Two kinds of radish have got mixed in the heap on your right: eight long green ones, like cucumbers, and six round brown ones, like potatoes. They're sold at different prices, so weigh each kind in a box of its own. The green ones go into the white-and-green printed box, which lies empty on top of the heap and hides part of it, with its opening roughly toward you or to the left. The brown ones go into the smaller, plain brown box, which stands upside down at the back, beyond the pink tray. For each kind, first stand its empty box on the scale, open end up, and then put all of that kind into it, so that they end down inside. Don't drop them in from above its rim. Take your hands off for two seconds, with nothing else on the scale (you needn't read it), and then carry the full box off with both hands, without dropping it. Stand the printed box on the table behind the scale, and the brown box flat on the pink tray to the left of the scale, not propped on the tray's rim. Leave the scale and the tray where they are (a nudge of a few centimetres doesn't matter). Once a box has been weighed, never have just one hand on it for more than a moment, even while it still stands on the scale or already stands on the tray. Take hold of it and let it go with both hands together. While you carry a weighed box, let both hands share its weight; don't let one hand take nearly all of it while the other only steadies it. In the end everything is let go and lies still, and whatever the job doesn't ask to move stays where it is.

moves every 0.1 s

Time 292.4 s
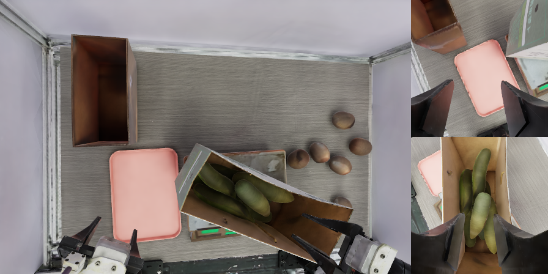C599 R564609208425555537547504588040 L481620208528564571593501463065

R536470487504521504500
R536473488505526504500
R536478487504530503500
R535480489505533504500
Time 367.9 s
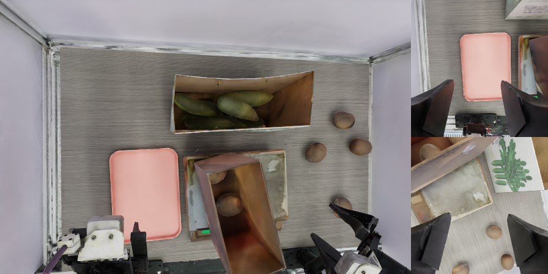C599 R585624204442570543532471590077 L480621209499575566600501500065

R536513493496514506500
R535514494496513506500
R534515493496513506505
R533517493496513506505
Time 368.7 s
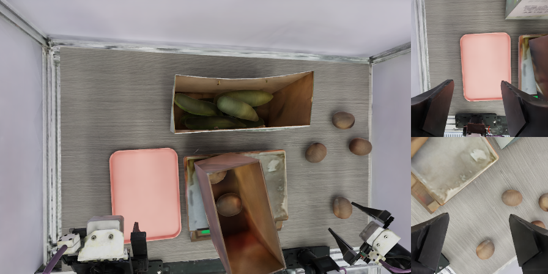C599 R610640200455575549560484579081 L480621209499575566600501500065

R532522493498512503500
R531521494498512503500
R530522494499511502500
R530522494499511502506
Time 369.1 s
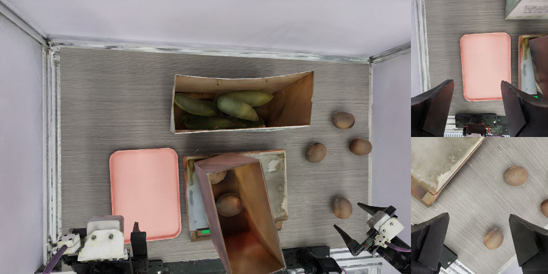C599 R621650197463578550572490569082 L480621209499575566600501500065

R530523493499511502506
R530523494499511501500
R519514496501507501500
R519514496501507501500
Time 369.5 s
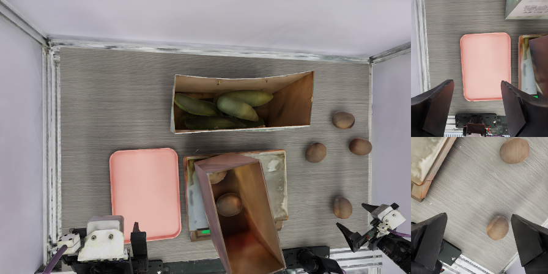C599 R631658195469581550580493560087 L480621209499575566600501500065

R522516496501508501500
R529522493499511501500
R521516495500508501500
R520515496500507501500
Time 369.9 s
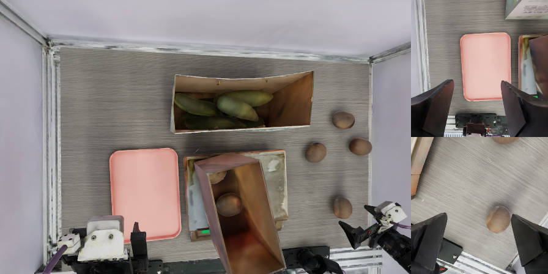C599 R639665192475583551586496550087 L480621209499575566600501500065

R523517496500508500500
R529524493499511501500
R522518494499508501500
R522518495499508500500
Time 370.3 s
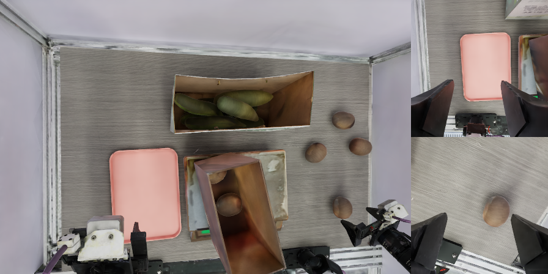C599 R647672189480584550592497540087 L480621209499575566600501500065

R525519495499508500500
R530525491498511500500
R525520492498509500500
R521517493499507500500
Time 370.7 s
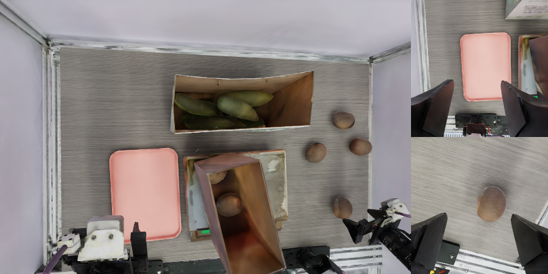C599 R654679187485586549595500530087 L480621209499575566600501500065

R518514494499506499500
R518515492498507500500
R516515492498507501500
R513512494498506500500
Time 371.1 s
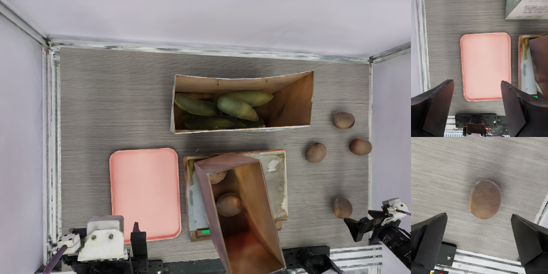C599 R659684185487586549597501524087 L480621209499575566600501500065

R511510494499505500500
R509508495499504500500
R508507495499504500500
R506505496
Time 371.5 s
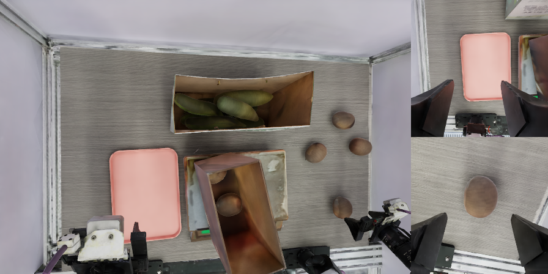C599 R662686184489587548598501520087 L480621209499575566600501500065

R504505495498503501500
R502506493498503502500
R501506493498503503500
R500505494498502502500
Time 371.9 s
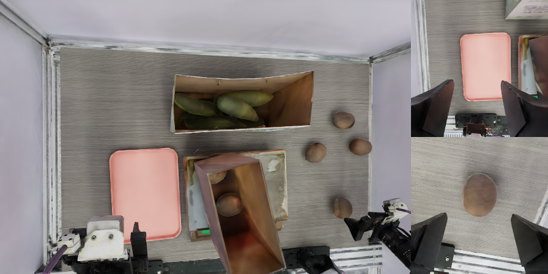C599 R663687183489587547598502518087 L480621209499575566600501500065

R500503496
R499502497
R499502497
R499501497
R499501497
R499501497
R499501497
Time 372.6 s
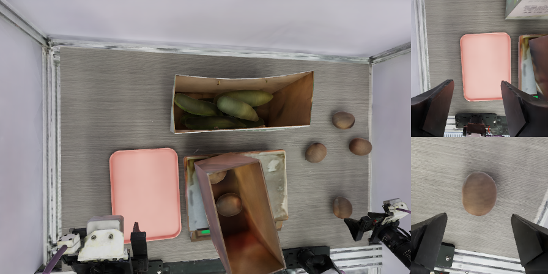C599 R663688182489588547598502518087 L480621209499575566600501500065

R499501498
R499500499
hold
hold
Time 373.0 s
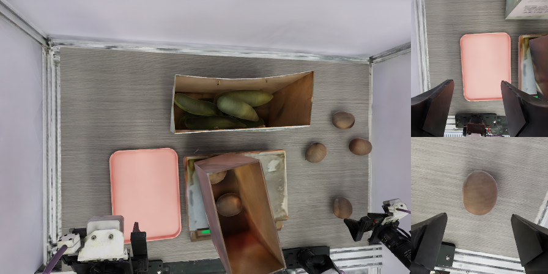C599 R663688182489588547598503517087 L480621209499575566600501500065

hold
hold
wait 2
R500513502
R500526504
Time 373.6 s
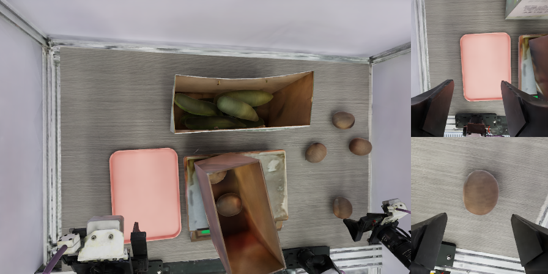C599 R662690181488588546598504517087 L480621209499575566600501500065

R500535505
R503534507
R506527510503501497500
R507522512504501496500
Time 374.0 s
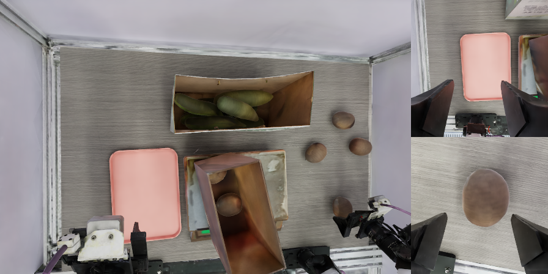C599 R661701180486589544598506517087 L480621209499575566600501500065

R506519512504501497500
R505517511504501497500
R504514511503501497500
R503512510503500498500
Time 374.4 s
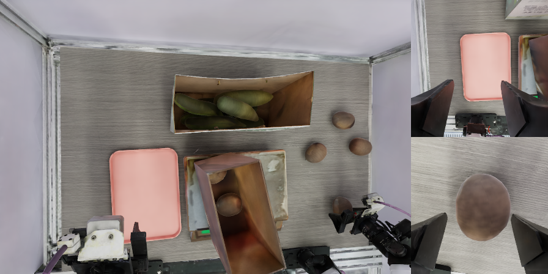C599 R662706181488589545598505517087 L480621209499575566600501500065

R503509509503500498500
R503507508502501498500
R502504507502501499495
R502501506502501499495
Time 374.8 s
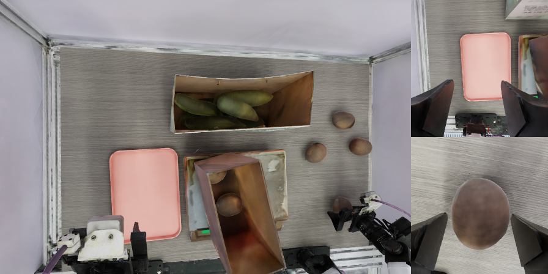C599 R662709182488588545598504517084 L480621209499575566600501500065

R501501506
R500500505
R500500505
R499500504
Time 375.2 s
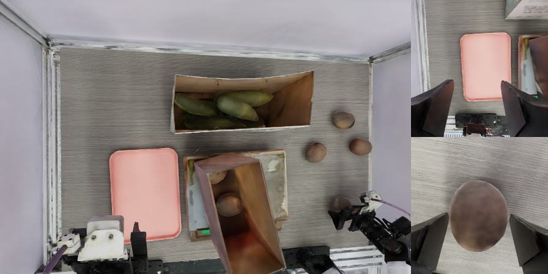C599 R663709183489588546599503517083 L480621209499575566600501500065

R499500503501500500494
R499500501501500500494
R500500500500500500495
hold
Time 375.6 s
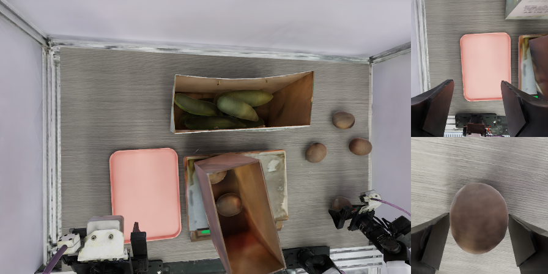C599 R662709183489588546599503517077 L480621209499575566600501500065

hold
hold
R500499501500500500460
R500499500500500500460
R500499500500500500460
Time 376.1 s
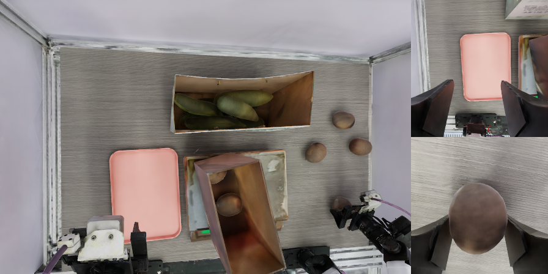C599 R662709183489588546599503517063 L480621209499575566600501500065

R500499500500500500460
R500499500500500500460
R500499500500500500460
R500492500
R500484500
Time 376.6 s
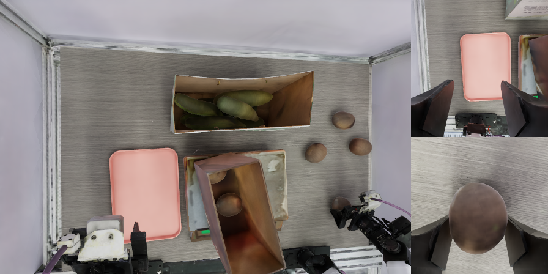C599 R662709183489588546599504516063 L480621209499575566600501500065

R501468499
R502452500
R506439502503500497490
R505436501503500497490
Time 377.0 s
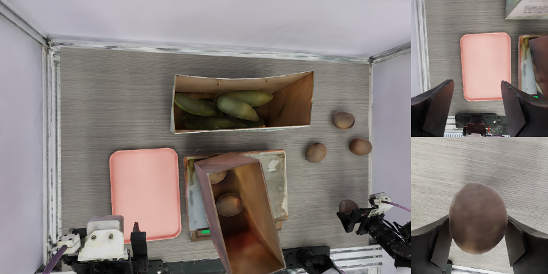C599 R663697183489588546599503517063 L480621209499575566600501500065

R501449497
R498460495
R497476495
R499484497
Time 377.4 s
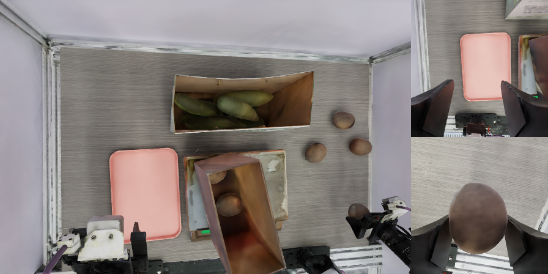C599 R662688183488588545599505516063 L480621209499575566600501500065

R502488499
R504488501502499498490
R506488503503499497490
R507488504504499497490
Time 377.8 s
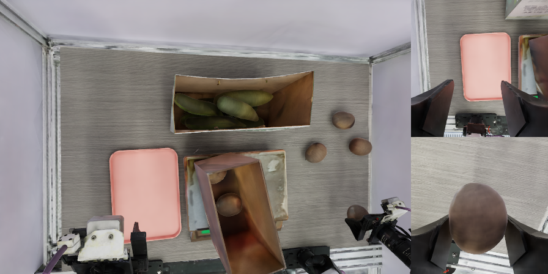C599 R661687182487589544598506517063 L480621209499575566600501500065

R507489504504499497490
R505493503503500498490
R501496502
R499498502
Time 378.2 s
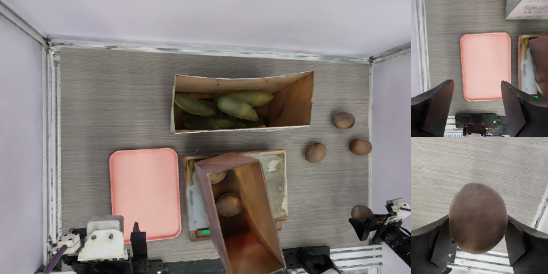C599 R663685182489588546599504517063 L480621209499575566600501500065

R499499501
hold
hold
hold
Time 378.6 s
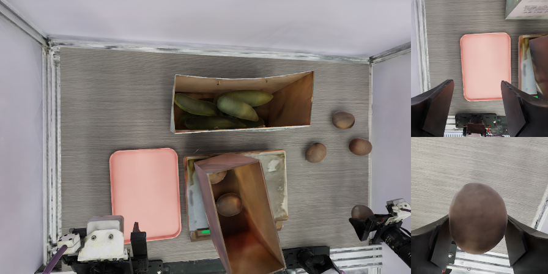C599 R663685183489588547598504517063 L480621209499575566600501500065

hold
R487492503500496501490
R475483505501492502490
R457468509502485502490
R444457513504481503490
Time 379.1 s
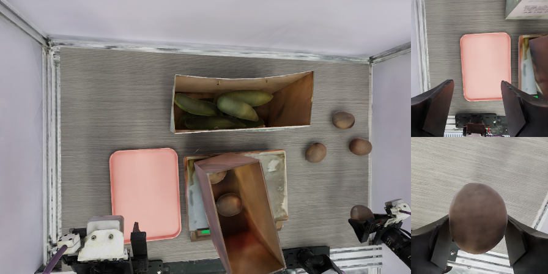C599 R657679185485587547596502526063 L480621209499575566600501500065

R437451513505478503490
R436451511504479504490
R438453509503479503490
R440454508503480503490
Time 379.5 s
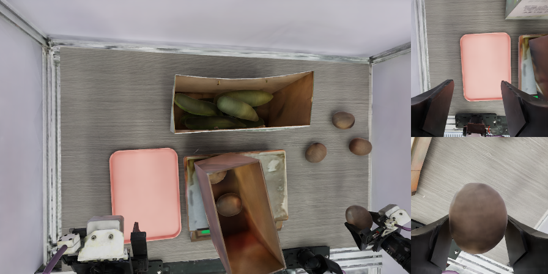C599 R638662190473583550585497552063 L480621209499575566600501500065

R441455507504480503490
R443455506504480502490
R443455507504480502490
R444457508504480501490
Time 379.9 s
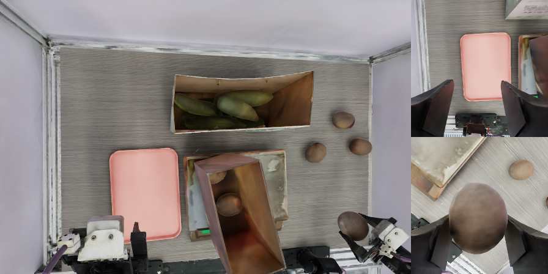C599 R619645193459577548568491573063 L480621209499575566600501500065

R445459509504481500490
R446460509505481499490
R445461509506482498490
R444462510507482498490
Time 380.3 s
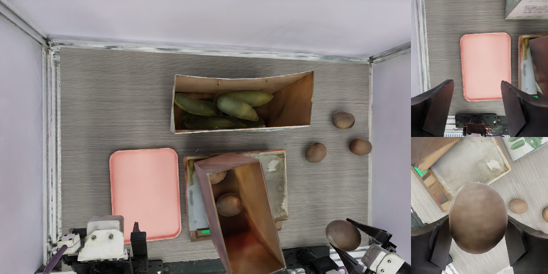C599 R599630194445573541545485588063 L480621209499575566600501500065

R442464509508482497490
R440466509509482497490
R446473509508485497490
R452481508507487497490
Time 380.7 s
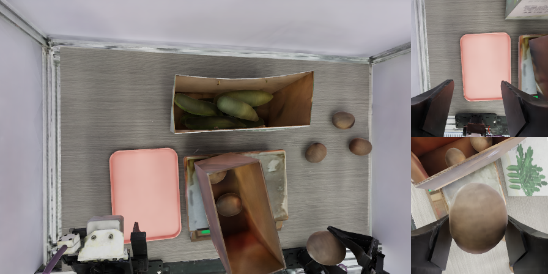C599 R580618194436569533522476595063 L480621209499575566600501500065

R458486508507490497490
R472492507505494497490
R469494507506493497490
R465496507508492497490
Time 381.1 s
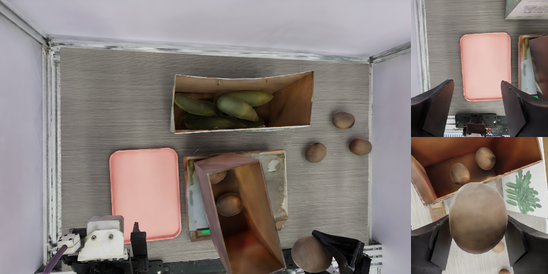C599 R570615194433569528512473596063 L480621209499575566600501500065

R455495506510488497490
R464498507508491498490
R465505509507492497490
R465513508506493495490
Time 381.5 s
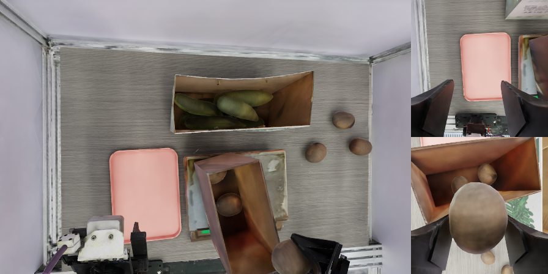C599 R559615193431569522500469595063 L480621209499575566600501500065

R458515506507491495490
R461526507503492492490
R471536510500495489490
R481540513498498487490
